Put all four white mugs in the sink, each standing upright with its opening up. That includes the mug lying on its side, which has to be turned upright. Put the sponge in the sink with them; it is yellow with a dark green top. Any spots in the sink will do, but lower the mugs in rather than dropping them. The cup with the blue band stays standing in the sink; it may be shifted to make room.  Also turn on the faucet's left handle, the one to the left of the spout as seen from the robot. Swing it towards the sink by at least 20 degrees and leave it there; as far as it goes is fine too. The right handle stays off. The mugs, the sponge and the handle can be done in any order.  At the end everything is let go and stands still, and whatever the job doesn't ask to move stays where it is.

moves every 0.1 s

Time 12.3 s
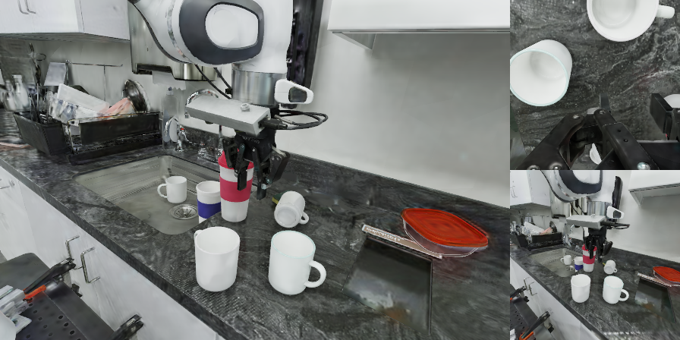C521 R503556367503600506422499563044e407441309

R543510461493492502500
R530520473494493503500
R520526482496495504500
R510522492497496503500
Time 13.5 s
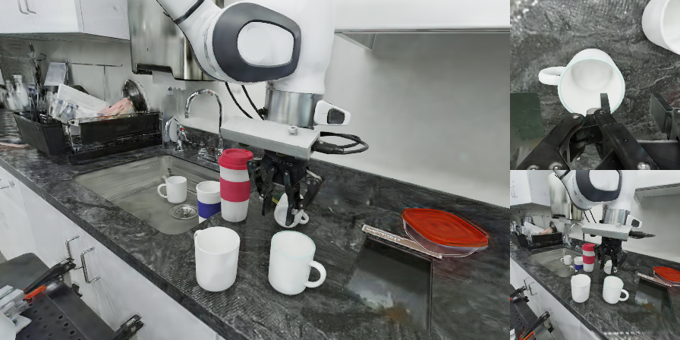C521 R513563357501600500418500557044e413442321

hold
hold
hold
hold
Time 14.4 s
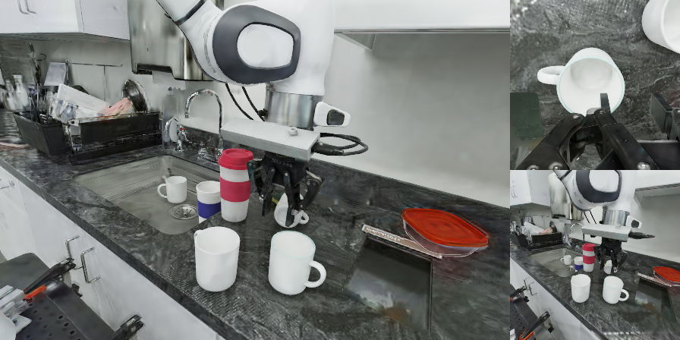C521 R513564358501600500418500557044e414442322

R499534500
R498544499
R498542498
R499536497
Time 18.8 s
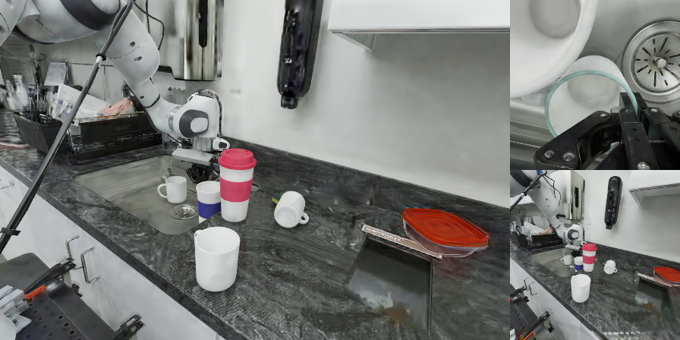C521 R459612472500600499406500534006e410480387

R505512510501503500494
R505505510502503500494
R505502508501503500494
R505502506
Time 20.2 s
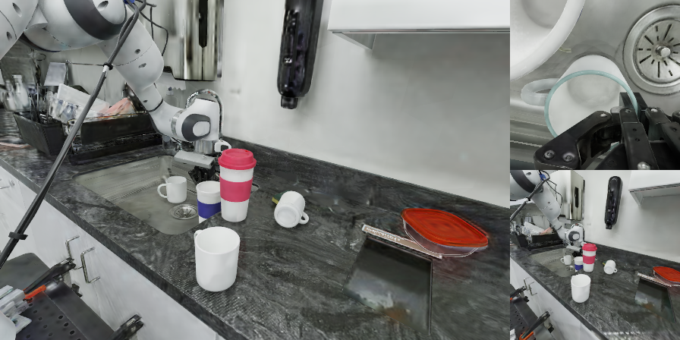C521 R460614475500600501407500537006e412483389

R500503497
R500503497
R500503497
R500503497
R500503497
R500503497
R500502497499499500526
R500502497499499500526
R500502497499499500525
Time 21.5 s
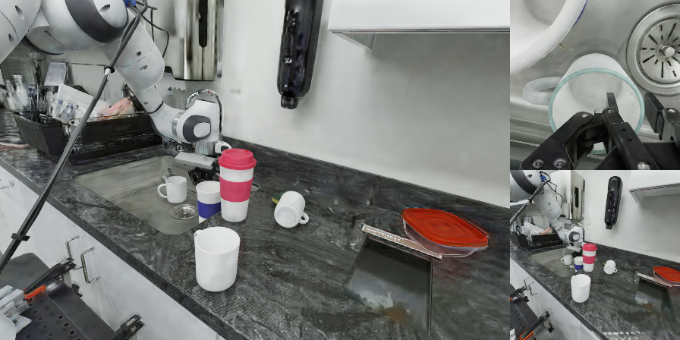C521 R461614476501600500407501536032e412483389

R497428494
R493416477498502500512
R489412462497503499512
R485421438495504500510
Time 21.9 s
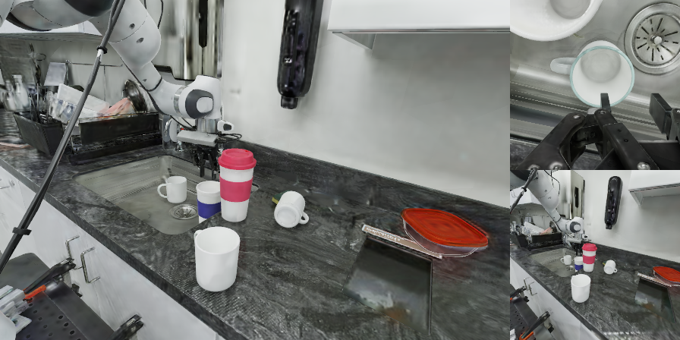C521 R463593475503600500407503536044e411473382

R482431419494505500500
R482444404494506501500
R483452395495506502500
R482458391495507503500
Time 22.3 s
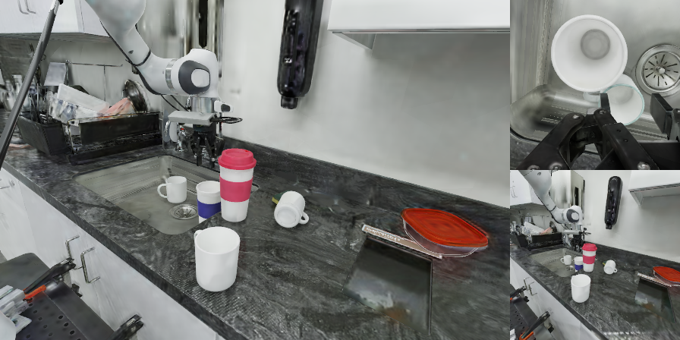C521 R464577454505600494409507540044e407457366

R480461390496507504500
R479463390497507504500
R478465391497507504500
R482469392498506505500
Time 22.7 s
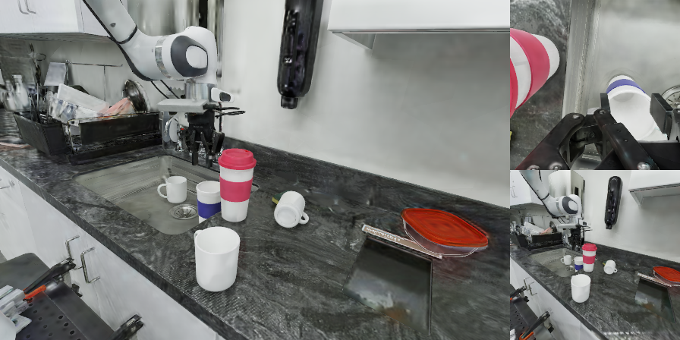C521 R466566427505599488412510546044e407446345

R485472394499506506500
R495478397499506507500
R503482399499506508500
R509487403500506509500
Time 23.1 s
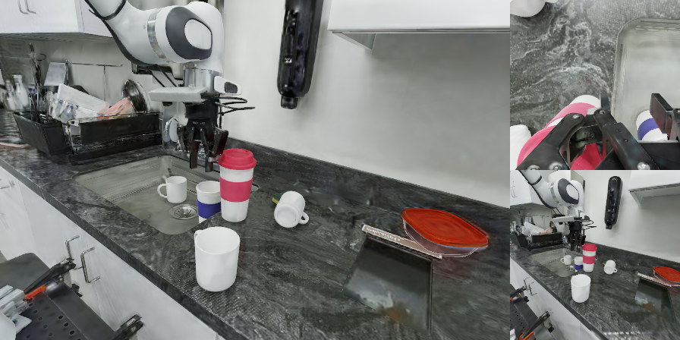C521 R471559398502599484415510552044e407441322

R512490407500504510500
R511495415500502510500
R509498422501501510500
R504507434501500509500
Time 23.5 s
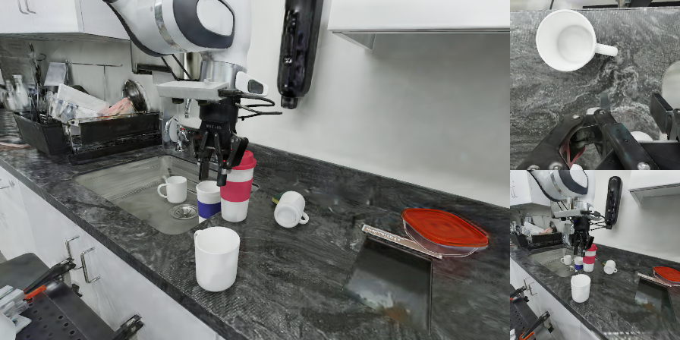C521 R482555373495598482419507558044e406441309

R500514443501499508500
R492523460501498507500
R485528472501497507500
R482524487502496505500
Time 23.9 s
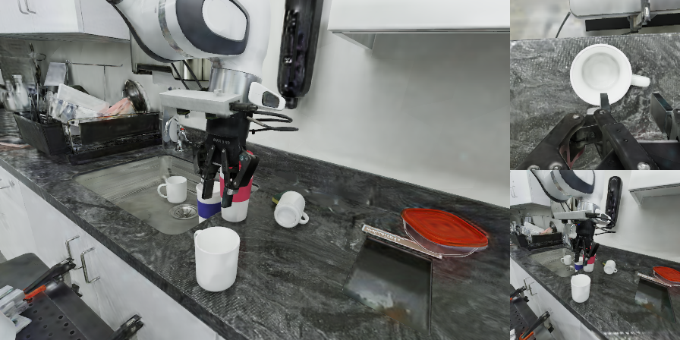C521 R484559359491598481420504560044e405442306

R483519496503496504500
R486514501503496503500
R487511502503496503500
R488511502503496503500
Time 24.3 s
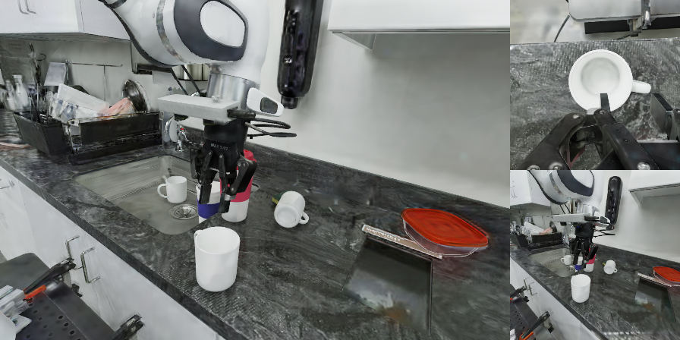C521 R483560359490598480420504559044e406442306

R488511502503496503500
R488509502503497502500
R490506502503499502500
R493502503503500501500
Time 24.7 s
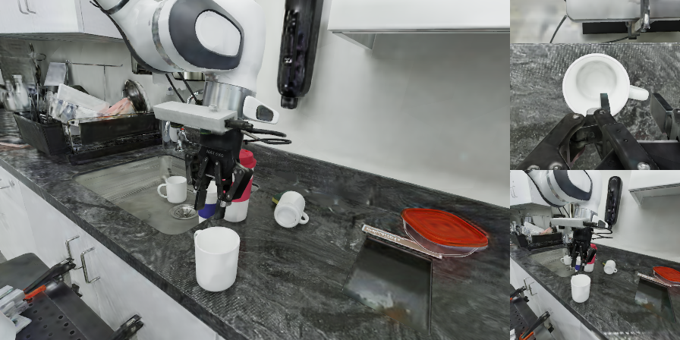C521 R481563358489598481418502557044e406442305

R495499504
R497497504
R497497503
R498498502
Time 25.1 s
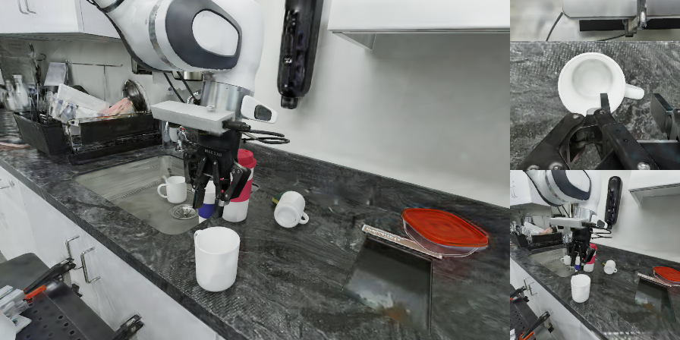C521 R481563359489598483418500557044e405442304

hold
hold
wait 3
R510500493
R518500487
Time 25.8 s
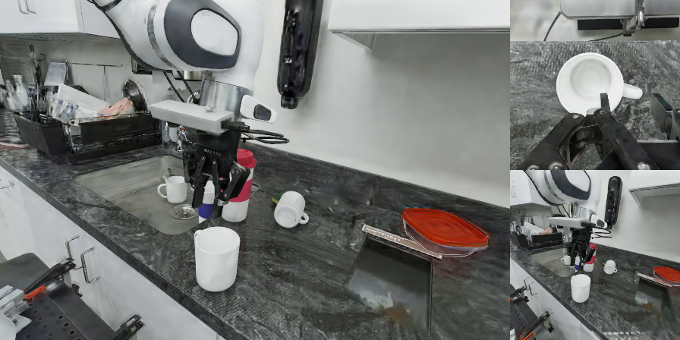C521 R480563359488598484418500558044e405442303

R531500479
R542499474498499500500
R547500473
R547501473497499499500
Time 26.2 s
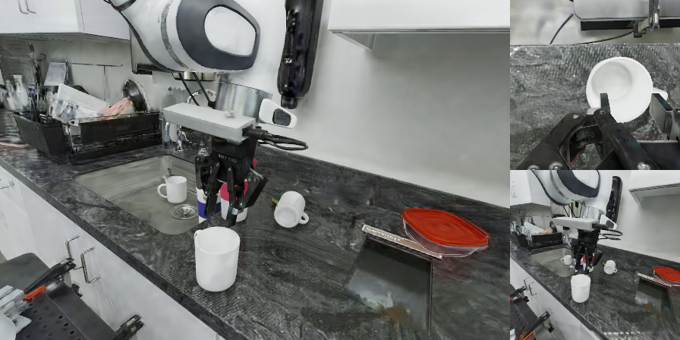C521 R488563352487598486419498558044e407442305

R533512480497499499500
R520523486497499499500
R510534490497499499500
R504541490497498499500
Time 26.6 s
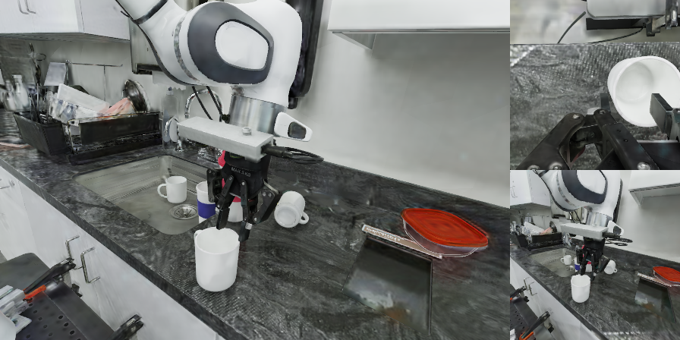C521 R493568349488598485419499558044e410442311

R502539490497498500500
R502534490
R504522492498499500460
R505513494498499499460
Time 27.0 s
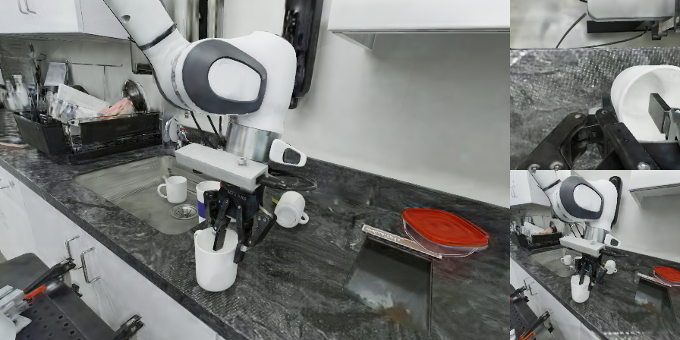C521 R492577347487598483418499558036e413442318

R506506496499499499460
R505504497500499499469
R504503497500499499479
R504503497500499499489
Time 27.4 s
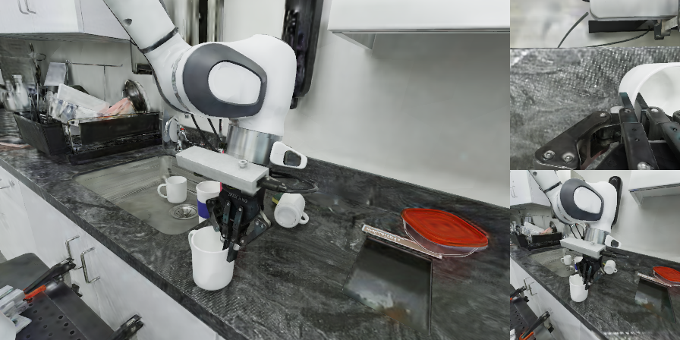C521 R492578347488598483418500558007e413442319

R503491497499499500493
R503479497499500500493
R497470506499502500493
R490461516499505500493
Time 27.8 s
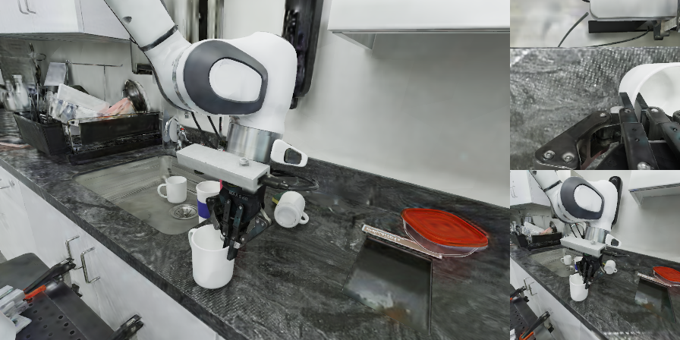C521 R492576348487598483418499558007e412442318

R476463535499511499493
R465469550499516499493
R454479562499520499493
R445489571499523500493
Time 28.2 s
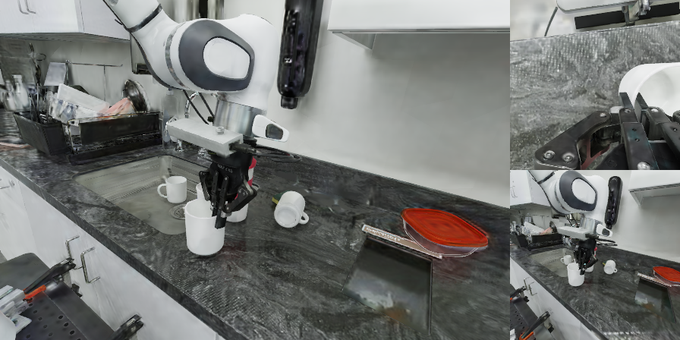C521 R484570363487598486427500568007e409441315

R439497575499525501493
R437500576498525501493
R440503575498526501493
R444505576498526500493
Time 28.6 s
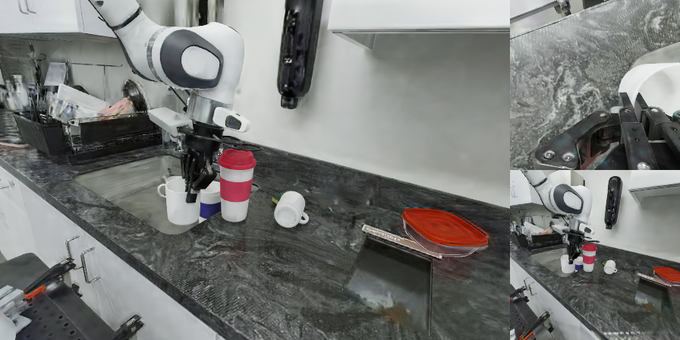C521 R465571386482598490445498583007e408441320

R446508576498526499493
R448509577497526499493
R449509580497526499493
R449509582497526499493
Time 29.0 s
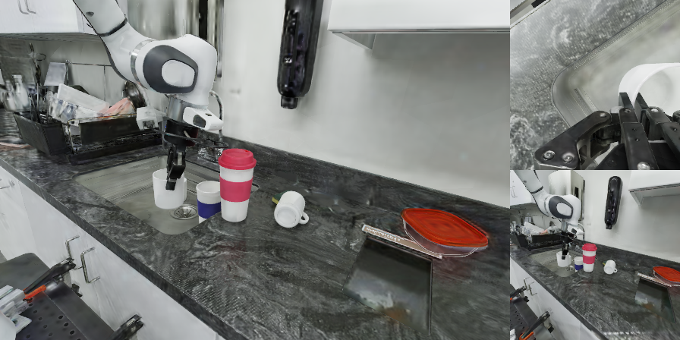C521 R447575408479598495466498594007e407442330

R449509583497526499493
R449510584497526499493
R448510585498526499493
R447510586498526499493
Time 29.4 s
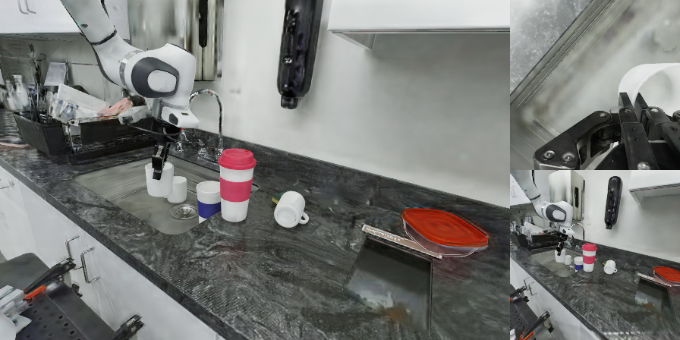C521 R431579431479598499490499599007e404445344

R446511586498526500493
R446511587498526500493
R446512588499526500493
R445513589500526501493
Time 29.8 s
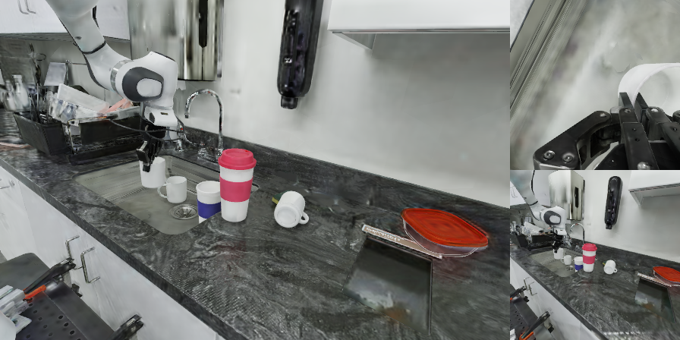C521 R415583454480598504514499599007e399451359

R447515588500526501493
R448517586501526502493
R459523580501525501493
R467528574501524501493
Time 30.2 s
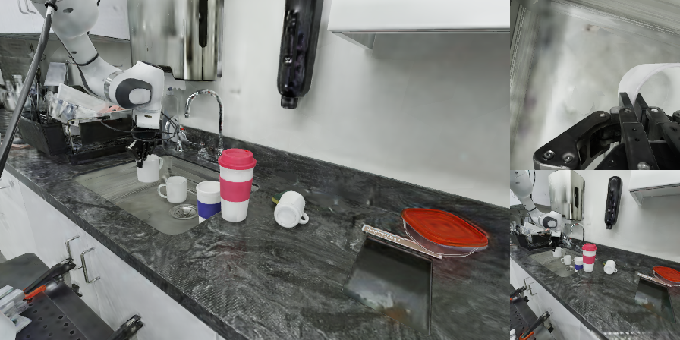C521 R402589476481598510537498593007e394461372

R483538563499522501493
R494546555497521501493
R499550540497515500493
R500551529498511500493
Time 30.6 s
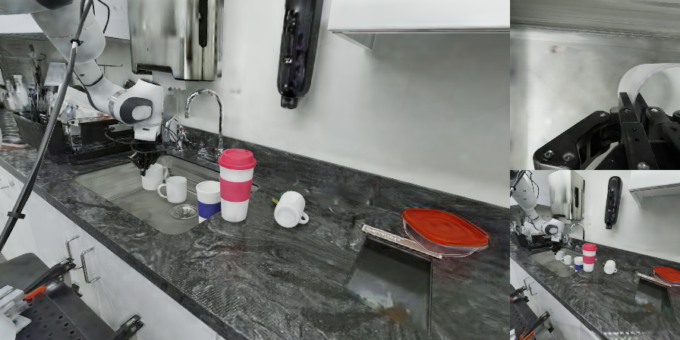C521 R400604487483598510552500586007e391473384

R498541521499507501493
R496530516500505502493
R494515515501504502493
R493505514501503503493
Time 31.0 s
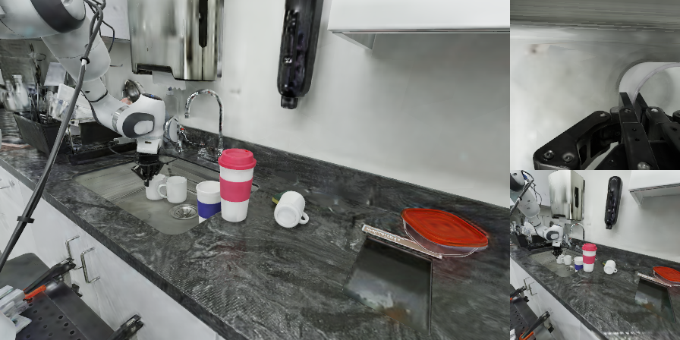C521 R401614489485598511554499584007e390481389

R492504510500503503493
R492504508500502503493
R492504508500502503493
R492504507500502502493
R492504507500502502493
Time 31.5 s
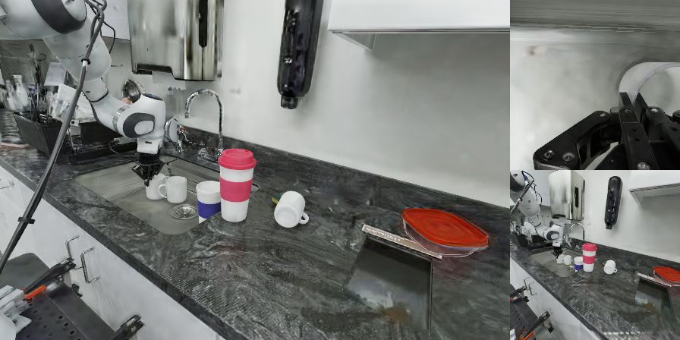C521 R401614490484598511554499584007e391481389

R492504507500502502493
R493504506499502502493
R493504505499502502493
R494504503
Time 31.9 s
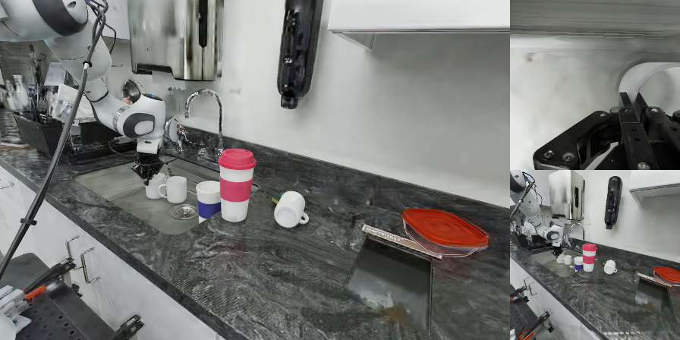C521 R400614491484598512555499583007e391482390

R496505501
R498505499
R499505497
R499505496
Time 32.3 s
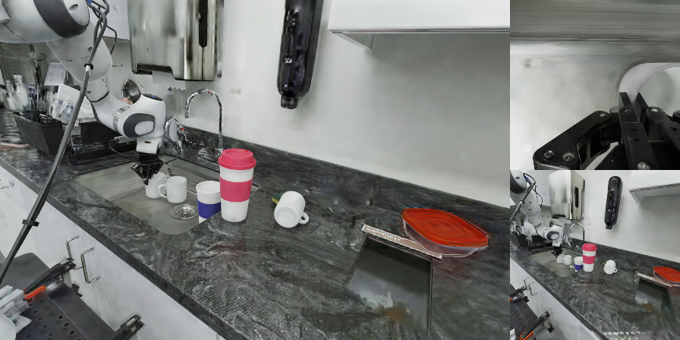C521 R400614492483598512556499583007e391482390

R499505495
R499505495
R499505495
R499505495
R499505495
R499505495
R499504495498500500525
R499504495498500500525
R499504495498500500524
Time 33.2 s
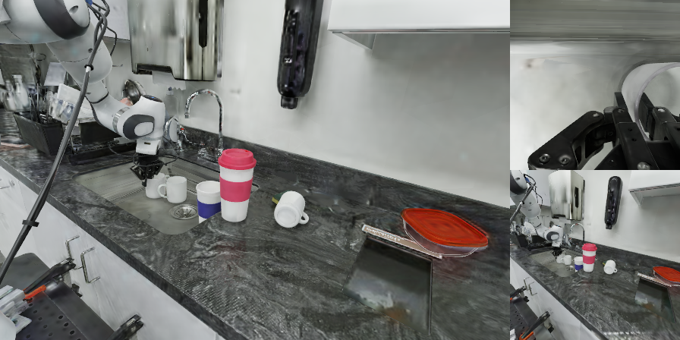C521 R399616491483598511556500583022e391483390

R501499498499499500515
R502480501500500500506
R502463502
R507446496501501499500
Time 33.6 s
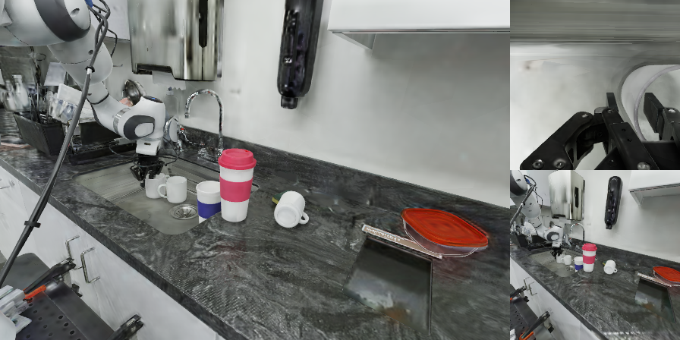C521 R399614493483598512557500582032e391482390

R511434488502503498500
R527437469502508495500
R540445448502513494500
R556457430502518492540
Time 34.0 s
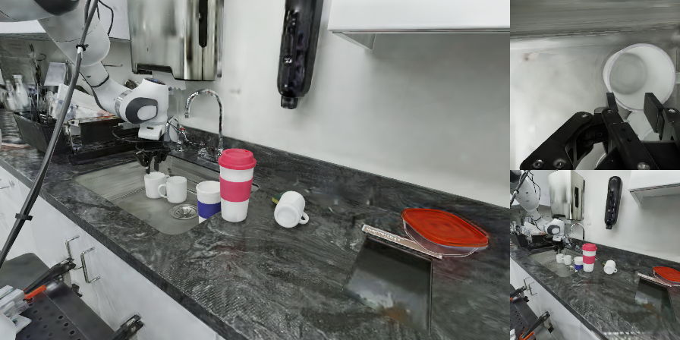C521 R408599491487598516564496577033e392473384

R566466421502521491540
R571472417501524492540
R570474417501525493540
R572475424498526495533
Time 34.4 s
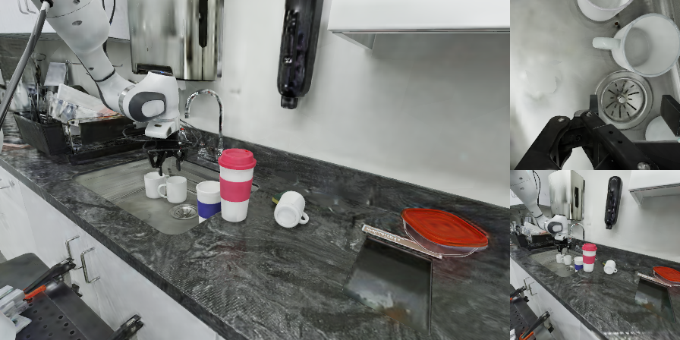C521 R431593473499598518580490559067e394462374

R572475431496527497524
R574476439493528499515
R575478444490529500505
R575479448488530501500
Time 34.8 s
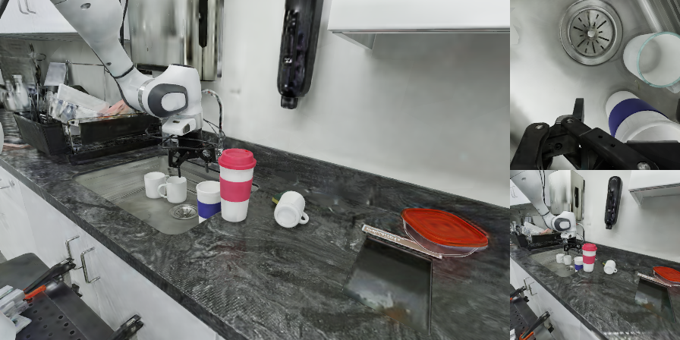C521 R457588456506599510594491534087e398458369

R576480452487530501500
R579480457487530501500
R583482459486530501500
R586484459486530500500
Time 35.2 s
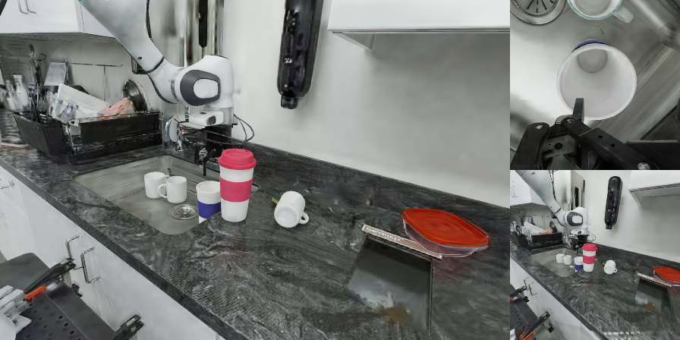C521 R480582443504600497600496504087e404459370

R587486459486530499500
R584485455487528499500
R581484451488526499500
R575483450491521500500
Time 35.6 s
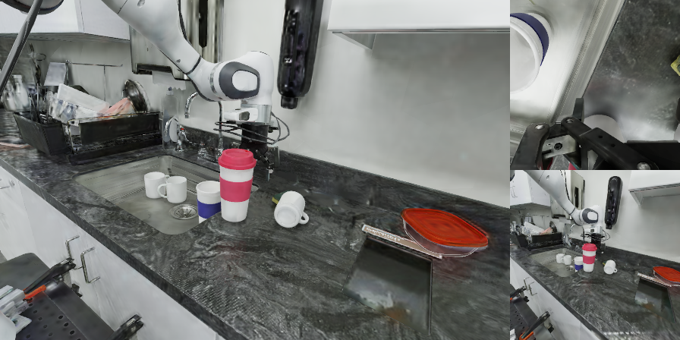C521 R505578429501599485597495476087e413465375

R570482450493517502500
R561481461495512504500
R556481472496508506500
R544487488497503506500
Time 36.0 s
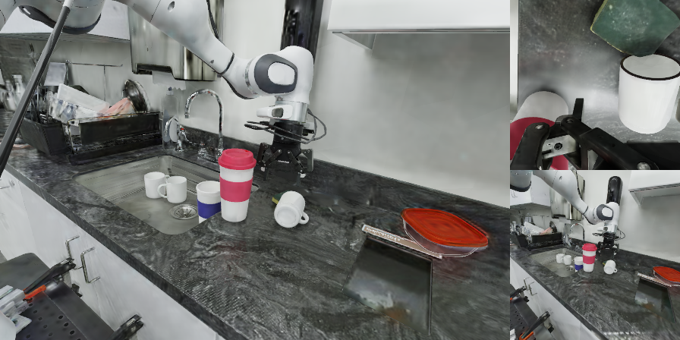C521 R524573415495598479593496463087e424471376

R534495500498500506500
R521500505498498505500
R511501506499497503500
R506499505500497502500
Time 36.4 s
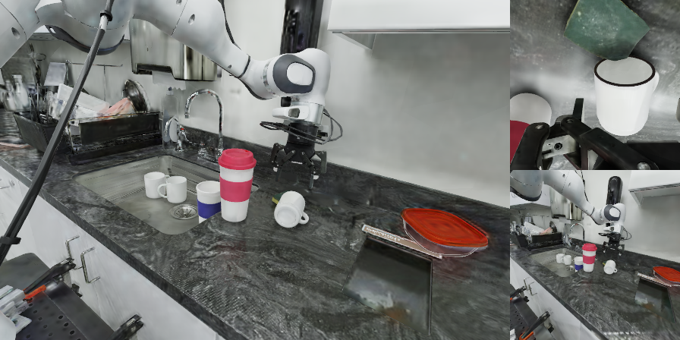C521 R530573415492597476592498462087e432477377

R502496504501497502500
R501493502502498502500
R501492501503498502500
R501493499502499502500
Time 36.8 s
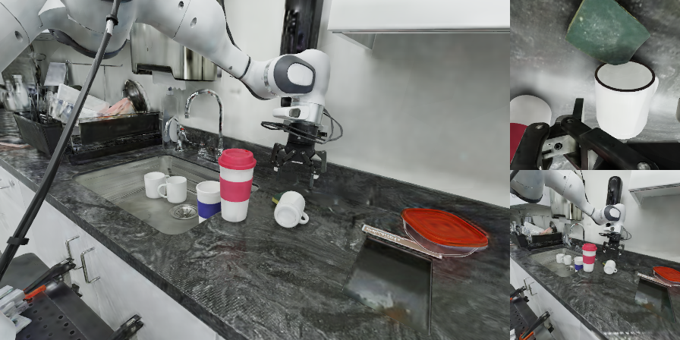C521 R531573416492597476593499463087e432479378

R500495498
R499497499
R498498500
R497499501
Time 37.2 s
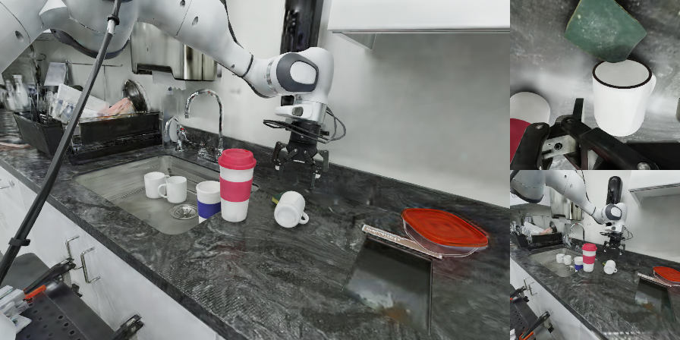C521 R531572416491597477593500463087e433479378

R497499501
R498500500
R498500500
R498500500
R498500500
R498500500
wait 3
R497513494
R496525488500499500500
R496541485
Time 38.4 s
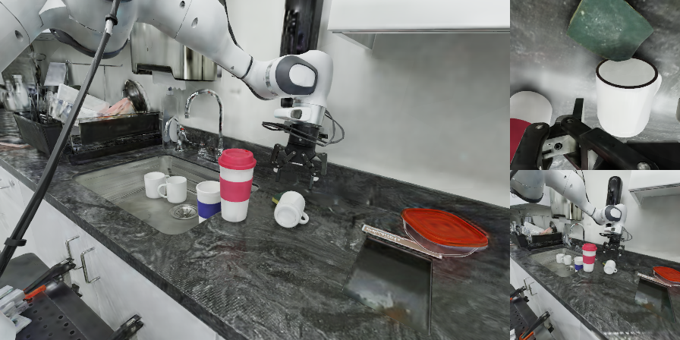C521 R530575414489597477593502463087e433479378

R497552485
R499549488
R502543490501499497500
R505528494501499497500
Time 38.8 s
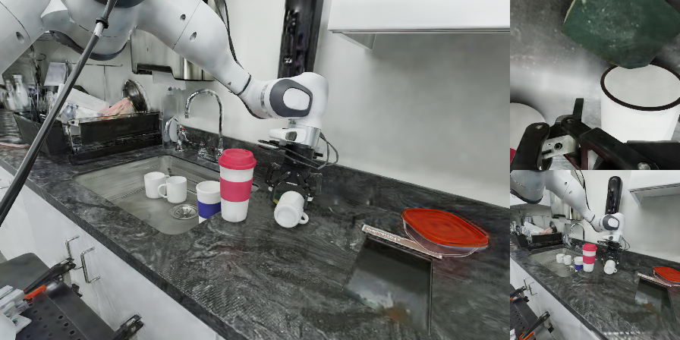C521 R527588411488597477593503463087e433480379

R507517497501499497500
R508509500501499497460
R508506501501499497460
R508505501500499497460
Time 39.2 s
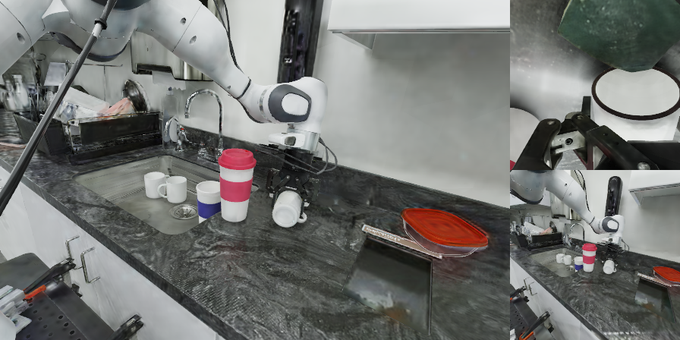C521 R527590410488597477593503463073e433480379

R508506500500499497460
R505497496500499497460
R502487491500499497460
R497476490501499498460
